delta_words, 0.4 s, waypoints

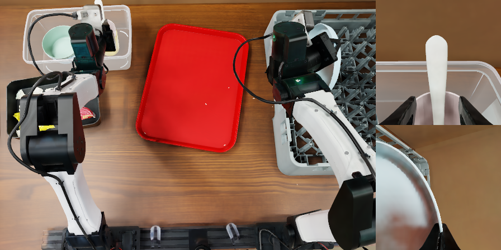R 338 627 408, 81 23 55, 34 -94 -11, 3. L -256 778 574, -5 33 94, 100 0 5, 37. Camera 914, 0 95 32, 100 0 0

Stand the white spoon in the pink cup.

R right 20 down 71 near 3 tipnear 3 ccw 1 tipleft 4 close 3 L right 4 up 48 near 112 tipaway 2 open 1
